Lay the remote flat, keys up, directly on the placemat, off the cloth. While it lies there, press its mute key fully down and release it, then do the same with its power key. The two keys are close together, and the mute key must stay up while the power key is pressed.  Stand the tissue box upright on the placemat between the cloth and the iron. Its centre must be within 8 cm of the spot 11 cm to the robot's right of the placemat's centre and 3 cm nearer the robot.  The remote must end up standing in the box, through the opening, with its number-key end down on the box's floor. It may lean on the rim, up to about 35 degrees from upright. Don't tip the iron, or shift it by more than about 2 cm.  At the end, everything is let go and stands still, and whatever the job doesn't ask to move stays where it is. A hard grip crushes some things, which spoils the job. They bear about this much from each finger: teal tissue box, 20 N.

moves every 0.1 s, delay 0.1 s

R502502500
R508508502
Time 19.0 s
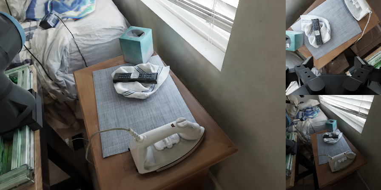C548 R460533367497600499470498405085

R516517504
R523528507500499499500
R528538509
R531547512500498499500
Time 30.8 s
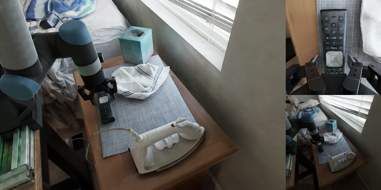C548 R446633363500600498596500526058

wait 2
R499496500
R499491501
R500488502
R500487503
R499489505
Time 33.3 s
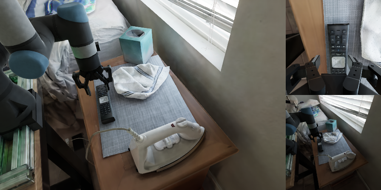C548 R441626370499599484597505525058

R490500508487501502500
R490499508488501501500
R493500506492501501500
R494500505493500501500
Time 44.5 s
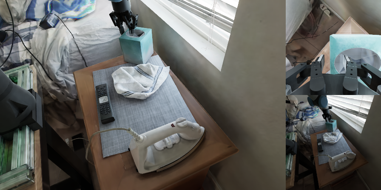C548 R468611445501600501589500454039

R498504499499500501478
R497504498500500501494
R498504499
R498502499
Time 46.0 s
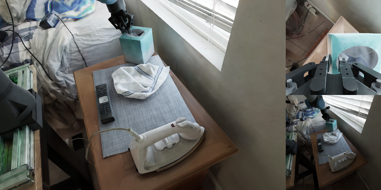C548 R468611444521597489586477455016

R499488500500500501500
R500485500501500502500
R500482500502500502500
R501482500502500503500
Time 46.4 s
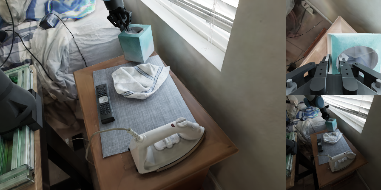C548 R467607444522597489586476455016

R501482501502500503500
R502481501502500503500
R502481501
R501484501501500502500
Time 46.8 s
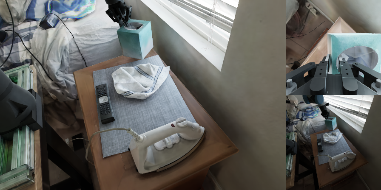C548 R467602444518598490587480455016

R501486501
R502487501502500502500
R502490501
R502494501
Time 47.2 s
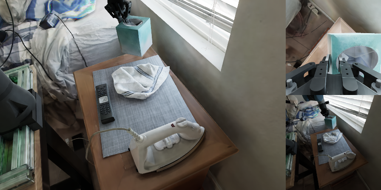C548 R467597444516598491587482455016

R502497501
R502497501
R501498501
hold
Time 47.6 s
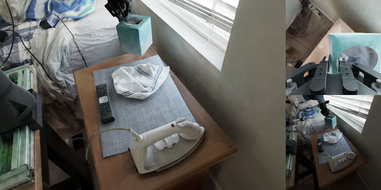C548 R467597444515599492587483455016

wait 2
R501500494500501500500
R501500488500503500500
R502500483500504500500
R501500483500504500500
R501500483500503500500
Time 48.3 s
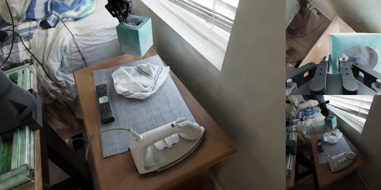C548 R468596440515598492586483452016

R501501482500503500500
R501501482500503500500
R501501482500504500500
R500501487
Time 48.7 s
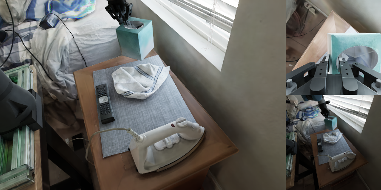C548 R469596434515598491584483448016

R500502487500503500500
R500502485500503501500
R500501482500504501500
R500501482500504501500
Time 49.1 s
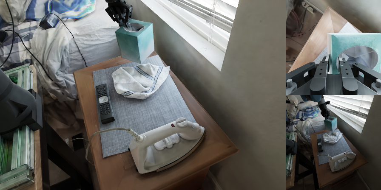C548 R469596429515599491582483445016

R500501482500503500500
R501502481500503500500
R501501482500503500500
R500502482499504500500
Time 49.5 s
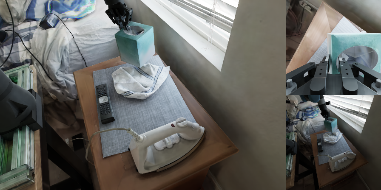C548 R470596423514599491580483442016

R499501487499503500500
R500502486500503500500
R501501485500503500500
R501502481500504501500
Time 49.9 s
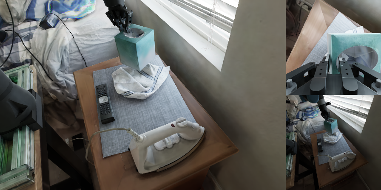C548 R470596419514599490577483439016

R500501482500504501500
R500501482500504501500
R500501482500503500500
R500502482499503500500
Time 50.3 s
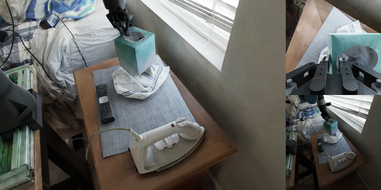C548 R471595413513599490574484435016

R500502481500503500500
R500501486
R500501486500503500500
R500501486499503500500
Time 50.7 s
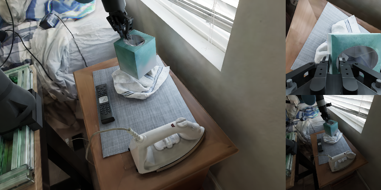C548 R472595407513599490572484433016

R500502482499504500500
R500502482500504501500
R500502482500504501500
R500501482500503501500
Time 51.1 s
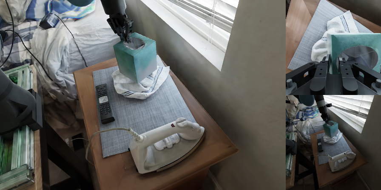C548 R472595402512599489569484429016

R500501482500503500500
R500501481500503500500
R499502486
R499502487499503500500
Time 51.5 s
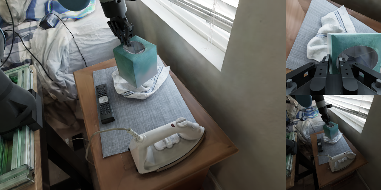C548 R473595396512599489566484427016

R499502486500503500500
R500501482500504500500
R500501481500503501500
R500501482500504501500
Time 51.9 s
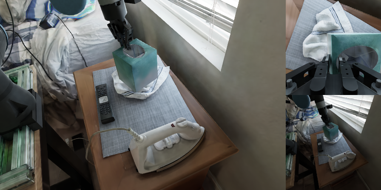C548 R473595391511599488563484424016

R500502482500504501500
R500502483500504500500
R500502483499503500500
R499501487
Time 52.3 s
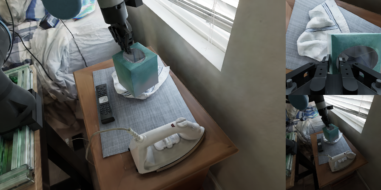C548 R474595385510599488559484421016

R499501486500502501500
R499501485500503501500
R500502482500504501500
R500502483500504500500
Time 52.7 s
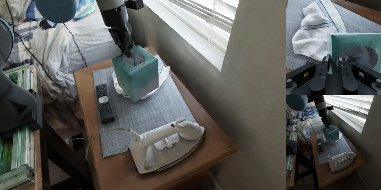C548 R475595380510599488557484419016

R500502482500504500500
R499501482500504500500
R499501482500503501500
R499501483500503501500
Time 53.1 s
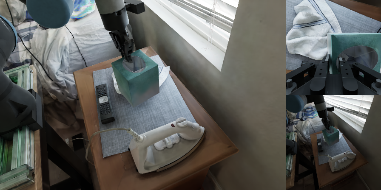C548 R475595374509599487553484417016

R499502487
R499502487500503500500
R499503486500503500500
R499502483500504500500
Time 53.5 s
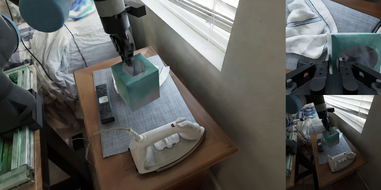C548 R476595369509599487550484415016

R499502483500503501500
R500502483500503501500
R500502483500503501500
R499503483500504501500
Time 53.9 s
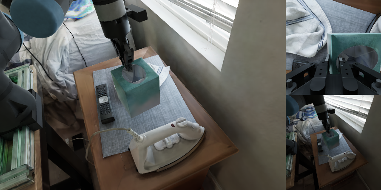C548 R476595363508599487546485413016

R499502483500504501500
R498503488
R499504490500502500500
R498506491
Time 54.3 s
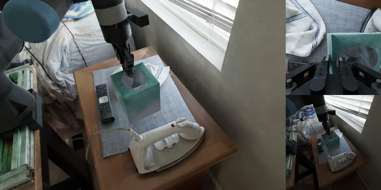C548 R477595358507599487543485411016

R499509489500502500500
R498511491
R498513493500502501500
R497514495
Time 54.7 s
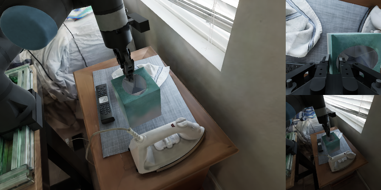C548 R477597355508599486541484410016

R497516497
R497518499
R498520500
R497520500
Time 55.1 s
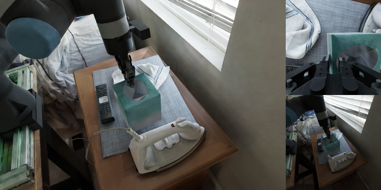C548 R477602354508599486540484410016

R497520500
R497516500
R497513500
R497510500
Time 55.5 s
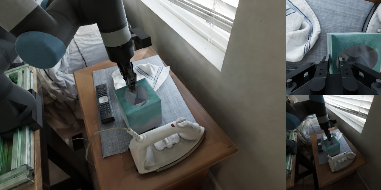C548 R478608354508599486540484410016

R497509500
R497507500500500501540
R497504500500500501540
R496503500500500501540
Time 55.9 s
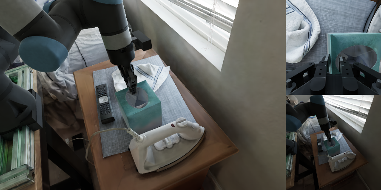C548 R478610354507599486540485410024

R497502500500500501531
R497496500500500501519
R498489500500500500507
R499484500
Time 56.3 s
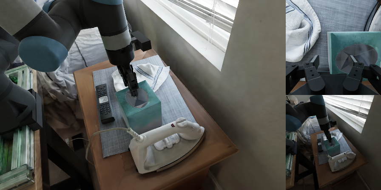C548 R477609354506599486540485410061

R500483500
R500488500
R500490502
R500492504
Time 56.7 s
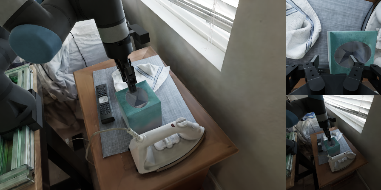C548 R476604354507599486540485410062

R498489507
R497488509
R496487511
R497486511
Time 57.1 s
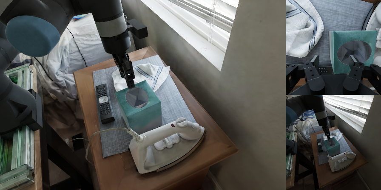C548 R475601356507599487540485410062

R498490507
R500495503
hold
hold
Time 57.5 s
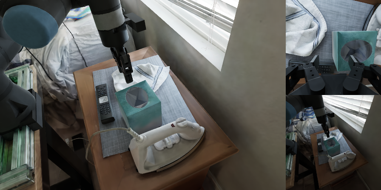C548 R474598358507599487540485410062

hold
R497503504498496502500
R488513514494485506500
R474528528488468511500
R461540537483453515500
R451546540479442519500
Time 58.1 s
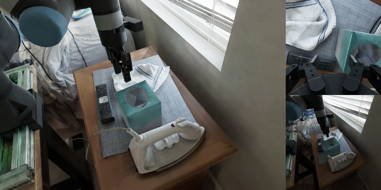C548 R469604365503598479562481424062

R445545536477438520500
R444542529475438520500
R449535521477444517500
R459527514480455514500
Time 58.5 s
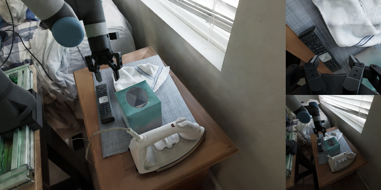C548 R450619377506588454599489493062

R473516507486471509500
R488507502493487504500
R497502500498496501500
hold
